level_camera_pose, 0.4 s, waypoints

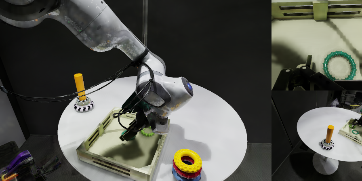R -43 519 574, -61 76 23, 39 3 92, 88. Camera 548, 0 48 88, 100 0 0
R489630394439576523539503592088

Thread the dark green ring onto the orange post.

R491634395441576526539499592088
